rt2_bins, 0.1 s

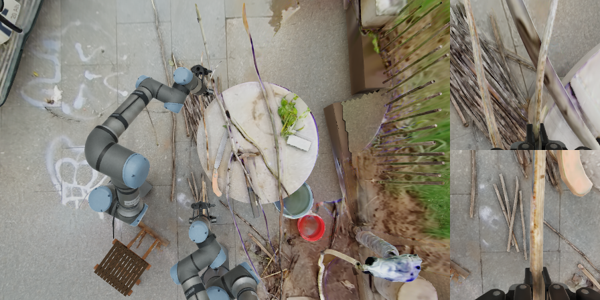R 225 -75 116, 0 0 -100, 67 -74 0, 12. L 713 329 59, 16 -21 -96, 43 -86 26, 8. Camera 487 10 1507, 4 4 -100, 64 -77 0

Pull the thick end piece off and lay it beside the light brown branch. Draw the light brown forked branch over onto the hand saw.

0 128 128 128 128 128 128 255 121 113 133 145 142 130 255
